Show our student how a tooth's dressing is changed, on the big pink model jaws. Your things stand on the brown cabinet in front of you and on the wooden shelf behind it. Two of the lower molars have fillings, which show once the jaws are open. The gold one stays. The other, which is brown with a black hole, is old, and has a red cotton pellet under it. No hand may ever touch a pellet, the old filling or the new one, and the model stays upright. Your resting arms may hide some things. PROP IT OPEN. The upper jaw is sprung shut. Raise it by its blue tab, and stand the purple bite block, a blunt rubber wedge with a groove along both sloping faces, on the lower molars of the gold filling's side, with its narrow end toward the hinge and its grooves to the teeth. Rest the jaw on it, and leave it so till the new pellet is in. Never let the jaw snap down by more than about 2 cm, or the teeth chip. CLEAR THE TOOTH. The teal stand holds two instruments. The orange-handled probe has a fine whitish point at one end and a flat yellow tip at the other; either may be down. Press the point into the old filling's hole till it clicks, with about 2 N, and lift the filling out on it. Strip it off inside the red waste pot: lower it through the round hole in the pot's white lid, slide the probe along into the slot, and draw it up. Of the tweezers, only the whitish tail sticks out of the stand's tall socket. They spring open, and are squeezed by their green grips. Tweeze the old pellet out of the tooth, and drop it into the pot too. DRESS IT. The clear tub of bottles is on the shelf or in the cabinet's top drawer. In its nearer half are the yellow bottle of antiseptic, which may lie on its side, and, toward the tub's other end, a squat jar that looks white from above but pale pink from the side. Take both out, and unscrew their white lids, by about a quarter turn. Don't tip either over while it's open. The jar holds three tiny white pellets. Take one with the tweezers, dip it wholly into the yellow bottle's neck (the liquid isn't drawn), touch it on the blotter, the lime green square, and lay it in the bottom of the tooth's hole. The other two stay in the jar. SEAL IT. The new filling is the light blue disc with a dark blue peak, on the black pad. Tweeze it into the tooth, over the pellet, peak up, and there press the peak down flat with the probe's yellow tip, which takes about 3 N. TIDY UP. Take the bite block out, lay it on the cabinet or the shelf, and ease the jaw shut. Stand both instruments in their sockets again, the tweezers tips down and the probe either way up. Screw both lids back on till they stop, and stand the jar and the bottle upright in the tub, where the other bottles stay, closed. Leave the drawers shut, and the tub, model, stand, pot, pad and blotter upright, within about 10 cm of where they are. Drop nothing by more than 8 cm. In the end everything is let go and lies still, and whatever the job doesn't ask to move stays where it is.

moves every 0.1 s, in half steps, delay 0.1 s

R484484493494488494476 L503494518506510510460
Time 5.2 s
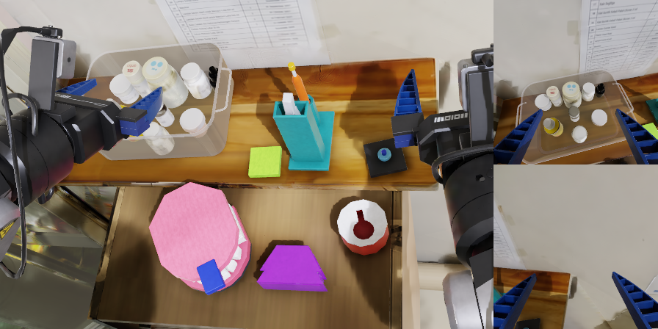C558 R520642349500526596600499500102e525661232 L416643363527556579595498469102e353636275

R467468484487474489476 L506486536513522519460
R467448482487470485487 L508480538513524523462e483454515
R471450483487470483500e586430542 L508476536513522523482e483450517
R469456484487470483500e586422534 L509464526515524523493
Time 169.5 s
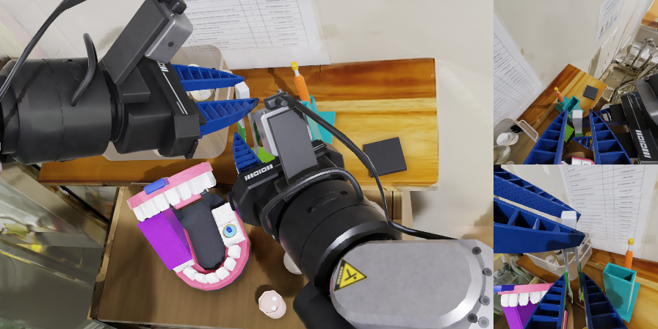C558 R458641337449530580586524545019e553591259 L464621338569562537549498413030e357578283

hold
L500500502500500500470
L500500500500500500470
L500502500500500500485
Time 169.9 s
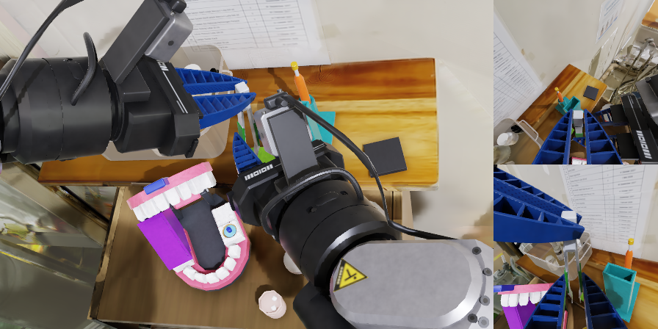C558 R458641337449530580586524545019e553591259 L464621338569562537549498413014e357578283

L500502500500500500488
L498500500500500500488
L498500500500500500488
L500502500
L500500500
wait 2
R500500500500500500521
R500500500500500500521
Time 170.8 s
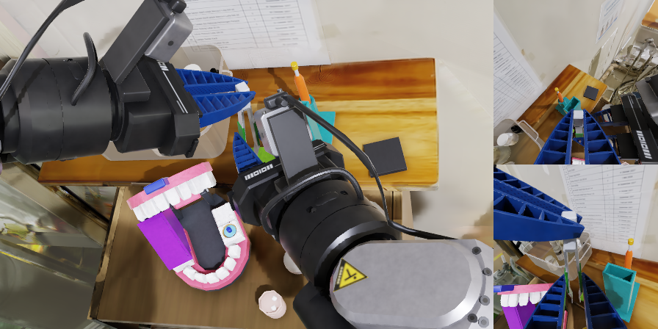C558 R458641337449530581586524545024e553591259 L464621338569562537549498413013e357578283

R498500500500500500511
hold
hold
hold
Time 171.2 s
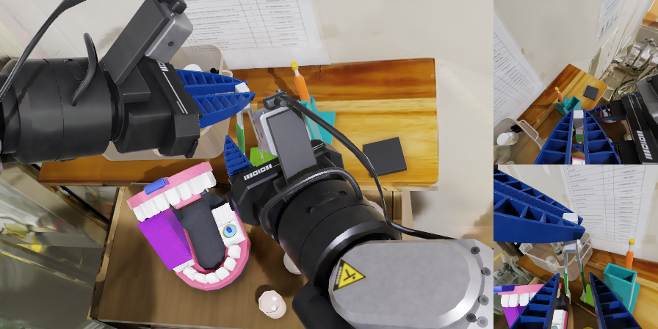C558 R458641337449530580586524545039e553591259 L464622338569562537549498413013e357578283

R509496488
R515492477
R517492475
R509496486
R509498488
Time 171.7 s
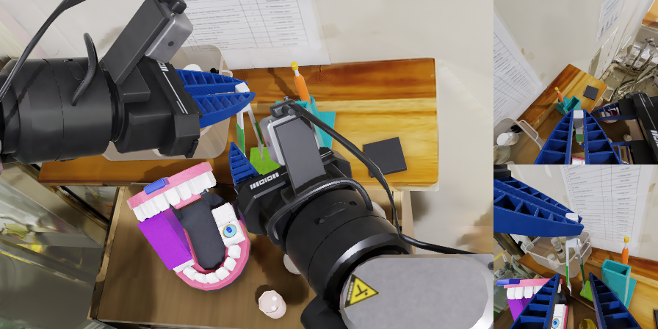C558 R460639333449530581586524546039e555590256 L464621338569562537549498413013e357578283

R509498486
R509498486
R509498488
R509498488
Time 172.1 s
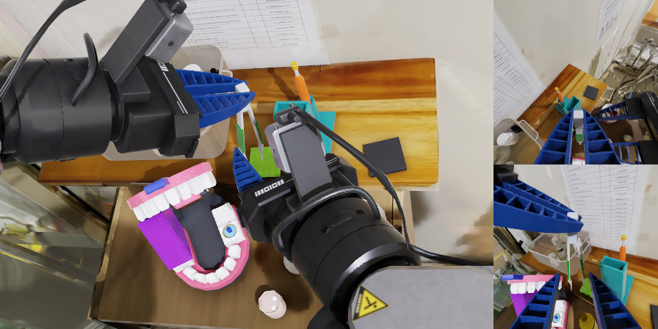C558 R461638331449530581586524546039e557589254 L464621338569562537549498413013e357578283

R509498488
R505500490
R504502494
R502502498
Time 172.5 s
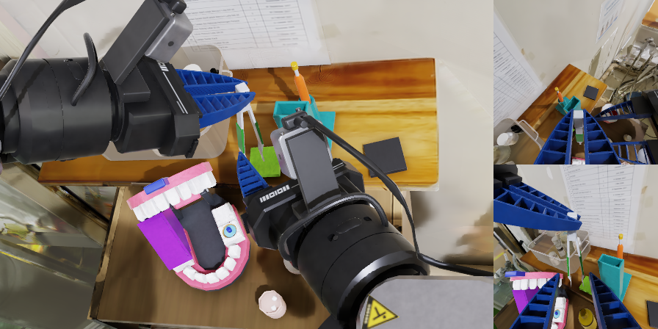C558 R463637329449530581586524546039e558588252 L464621338569562537549498413013e357578283

hold
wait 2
L506510498500514496490
L512518497502528492490
L512516503500528490490
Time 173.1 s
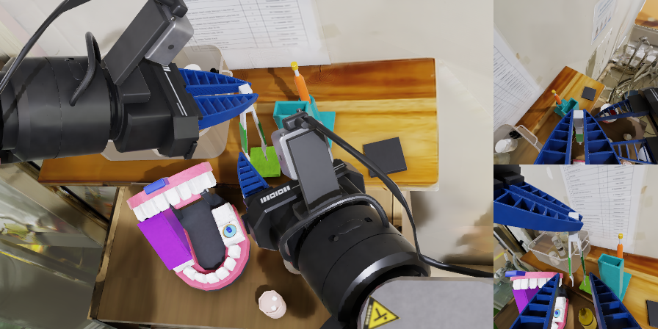C558 R463637329449530581586524546039e558588252 L465622337573560532541499409013e357580284

L514506505500528490490
L514488507500528490490
L513478511498528490490
L515462513500528490490
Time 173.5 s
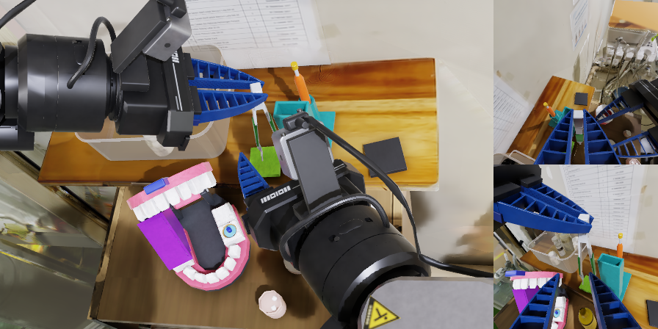C558 R463637329449530581586524545039e558588252 L468622338582555515519498402013e360588288

L515456515500528490490
L515448519502530490490
L515446523502530490490
L513464521500520492490
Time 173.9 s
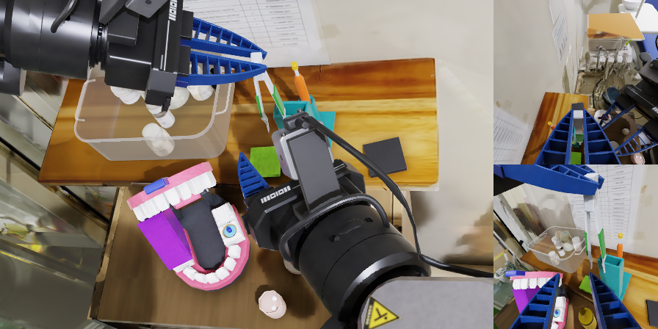C558 R463638329449530581586524545039e558588252 L470613342587550496496499400013e371592294

L509486516498510494490
L505498514500508496490
L507498514500508498490
L507498512500508498490
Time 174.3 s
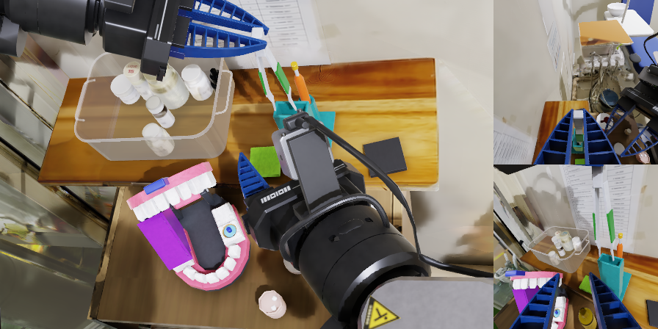C558 R463638329449530581586524545039e558588252 L471610345588547488487500401013e383592297

L504496506
hold
hold
hold
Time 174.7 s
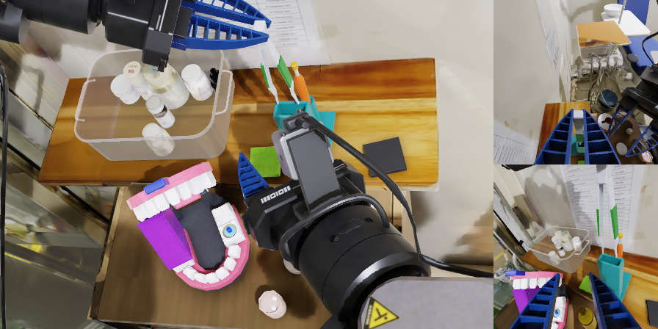C558 R463638329449530581586524545039e558588252 L472609347588546486485500401013e390591297

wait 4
L500520500
L500540500
L496558500
L496564502
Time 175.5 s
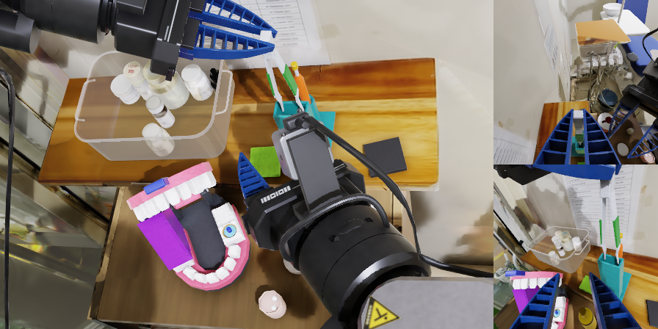C558 R463638329449530581586524545039e558588252 L472614346588546486484500401013e388594297

L496570502
L496570502
L496566500
L496556500
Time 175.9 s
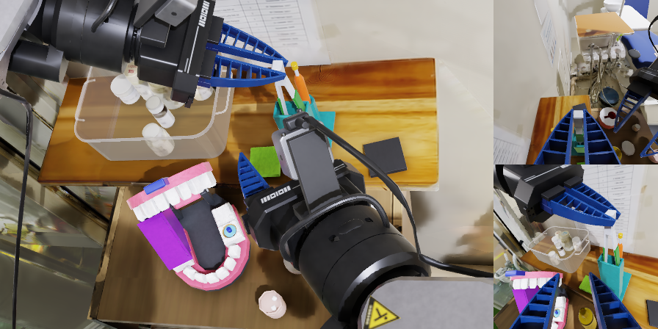C558 R463638329449530581586524545039e558588252 L472627346588545486484500401013e385601298

L496546500
L498538502
L500534500
L498528500
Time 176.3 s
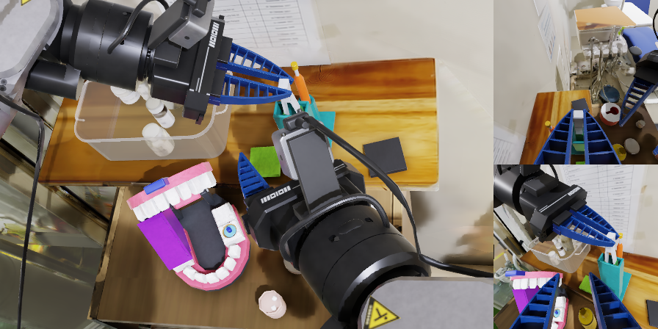C558 R463638329449530581586524545039e558588252 L472635346588545486484500401013e384605297

L498524500
L498522500
L498516502
L498516502
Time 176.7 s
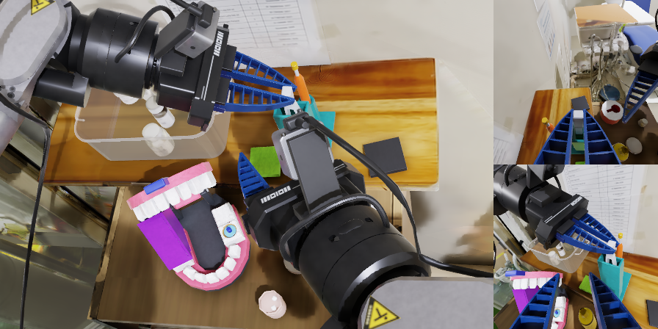C558 R463638329449530581586524545039e558588252 L472638346588545486484500401013e384607297

L500518500
L498520500
L498514500
L498508500
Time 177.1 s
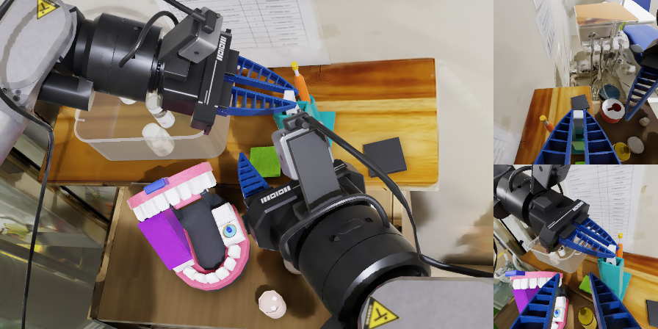C558 R463638329449530581586524545039e558588252 L472640346588545486484500401013e384608297

L498506500
L496506502
L496506502
L498506500
